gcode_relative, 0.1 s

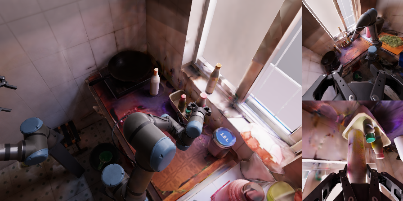R 613 -511 217, 86 14 -50, -16 99 0, 60. L -9 91 634, 50 -54 -68, -85 -47 -25, 88. Camera -153 -593 1291, 49 28 -82, 49 -87 0

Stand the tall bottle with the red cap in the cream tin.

T1 G91 G1 X1.2 Y0.7 Z-6.6 A0.0 B0.0 C0.0 S21.0
